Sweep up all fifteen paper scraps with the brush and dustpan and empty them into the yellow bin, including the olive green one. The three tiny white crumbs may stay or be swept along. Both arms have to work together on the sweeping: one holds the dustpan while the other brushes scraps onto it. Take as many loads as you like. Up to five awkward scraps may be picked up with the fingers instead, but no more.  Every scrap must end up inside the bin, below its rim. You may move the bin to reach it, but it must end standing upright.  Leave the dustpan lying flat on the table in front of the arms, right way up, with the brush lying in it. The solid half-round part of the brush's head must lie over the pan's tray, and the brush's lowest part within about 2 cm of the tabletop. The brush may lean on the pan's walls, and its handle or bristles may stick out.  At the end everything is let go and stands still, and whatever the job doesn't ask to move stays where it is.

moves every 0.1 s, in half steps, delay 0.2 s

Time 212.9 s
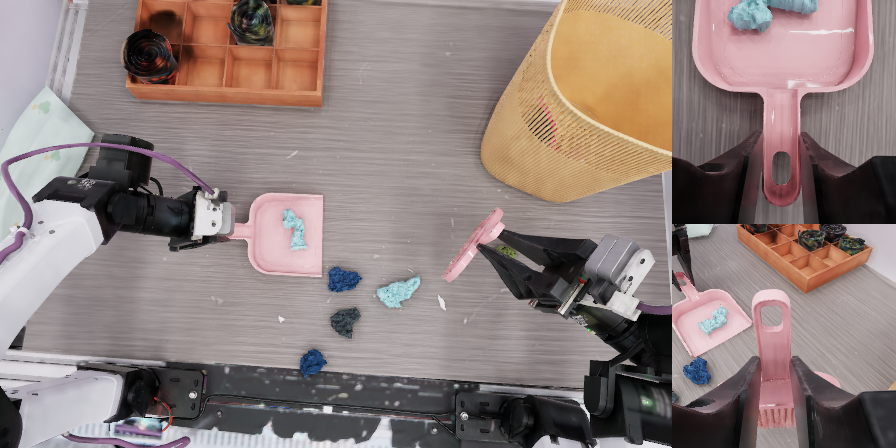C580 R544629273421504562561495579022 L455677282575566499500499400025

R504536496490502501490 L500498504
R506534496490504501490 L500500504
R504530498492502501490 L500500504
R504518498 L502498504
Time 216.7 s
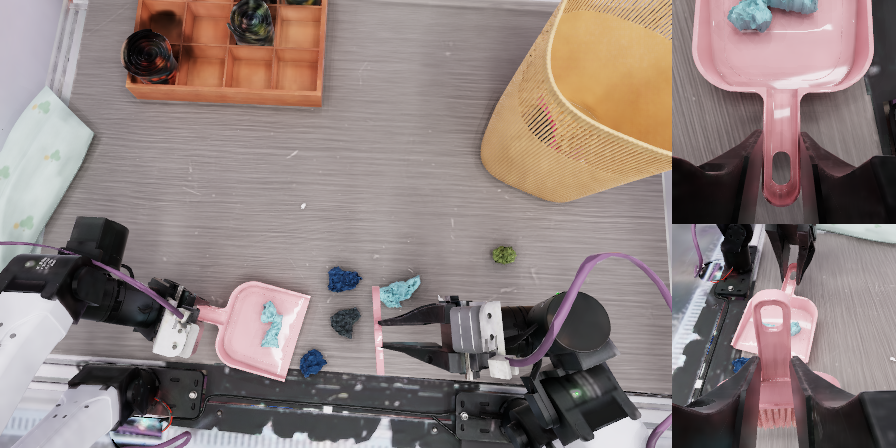C580 R511638242400506495495499600022 L447675248571568482472504404025

R484508497 L501510480490500499490
R484508495500500500490 L501506488494500500490
R488506499 L499502490
R490502503 L500502494
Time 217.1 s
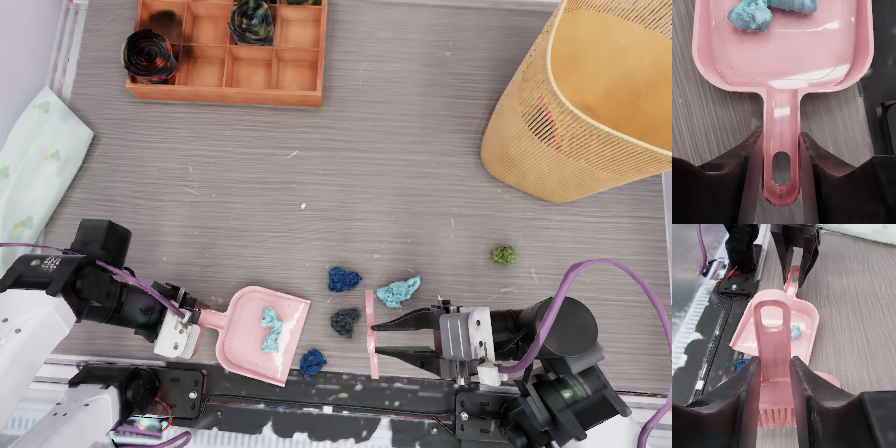C580 R509639241400506493493498600022 L447676246571568480472501404025

R494500504 L500500496
R494500504
R496500502
R496500502
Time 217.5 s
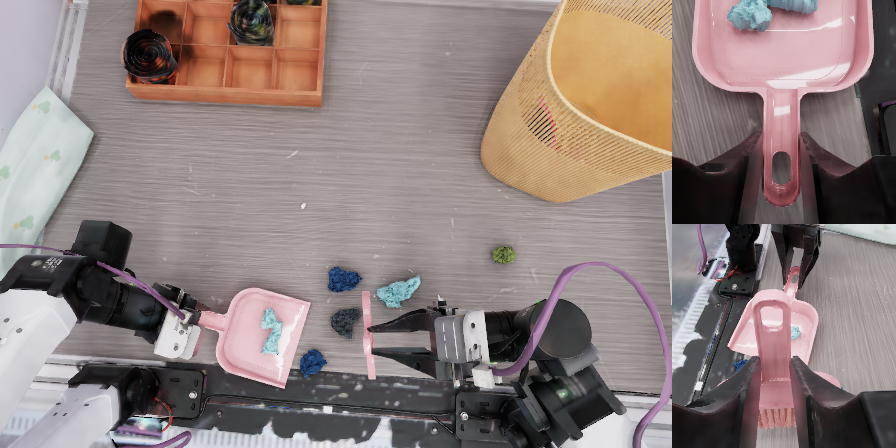C580 R508640241400506493493498600022 L447676246571567479472500404025

R496500502
hold
hold
hold
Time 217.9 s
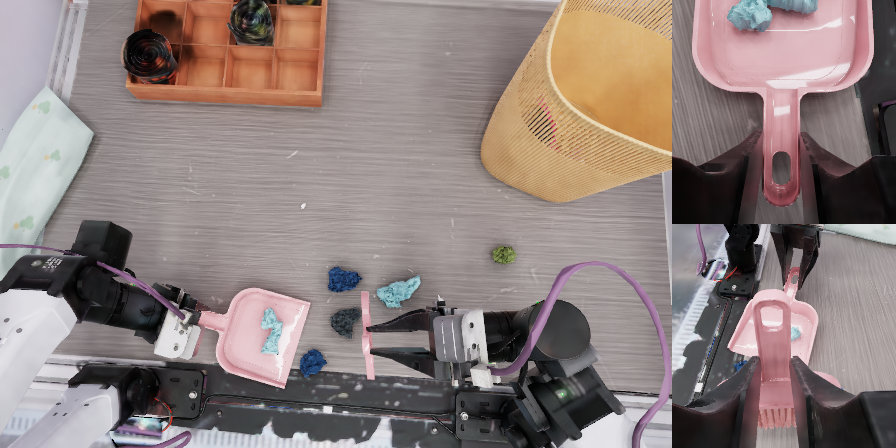C580 R508640241400506494494498600022 L447676246571567479472500404025

hold
hold
hold
hold
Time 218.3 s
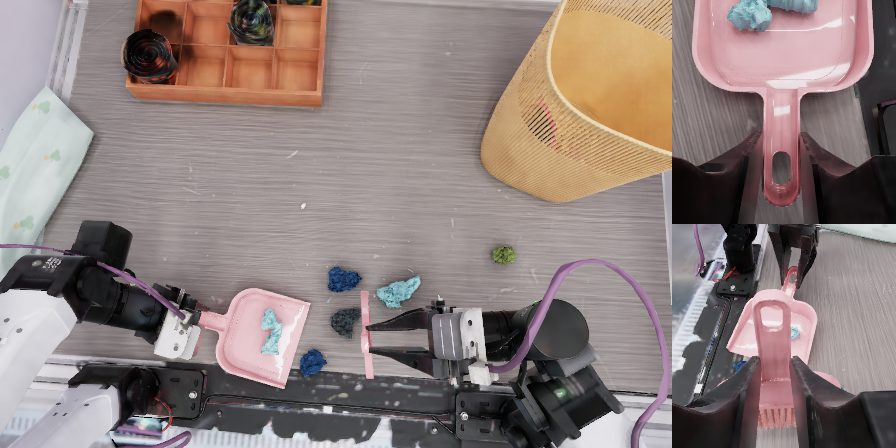C580 R508640241400506495495499600022 L447676245571567479472500404025

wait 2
R502524504502500502490 L500504500
R505548508506500504490 L500508500
R505558508506500504490 L500508500
R504546506508498503490 L500506502
R503516508510500505490 L500504506
R503502508510500505490 L500504506
